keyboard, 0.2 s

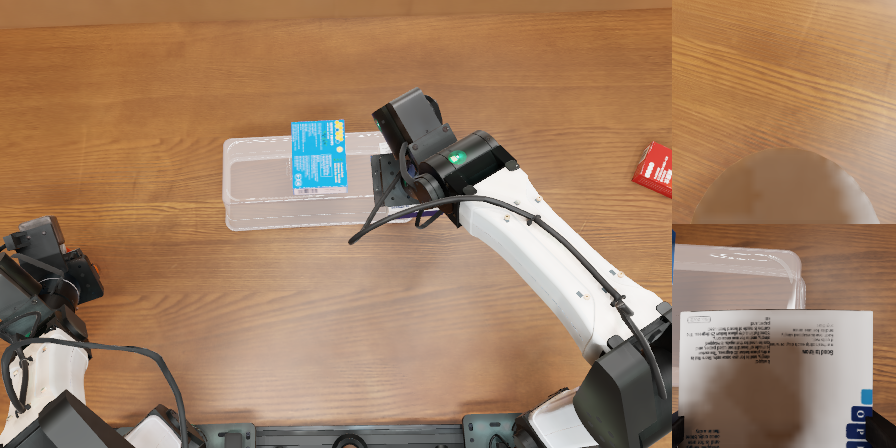R 104 739 329, -5 91 41, 99 0 12, 75. L -404 826 233, -25 69 68, 94 0 34, 28. Camera 907, 0 94 33, 100 0 0

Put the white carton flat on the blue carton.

R> a28 r3 w11 x2 L> x3
